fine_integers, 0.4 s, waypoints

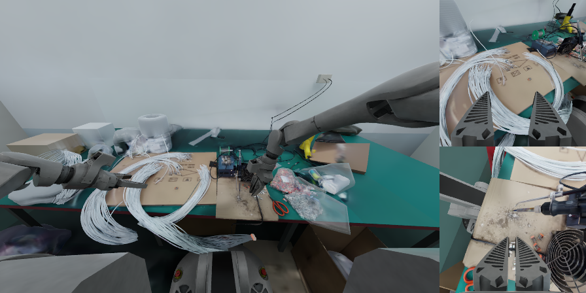R 351 -174 40, -5 25 -97, 98 20 0, 17. L 333 419 144, 61 -36 -71, -50 -87 0, 119. Base. Camera -129 24 586, 88 -2 -47, -2 -100 1
35058,-17371,4000,-18524,-22765,-2412,1662,33270,41948,14382,26368,-7025,10919,11924,0,0,0

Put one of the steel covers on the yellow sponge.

34965,-17500,3437,-18545,-22744,-2335,1587,33267,41945,14385,26368,-7025,10917,11924,-2,0,5
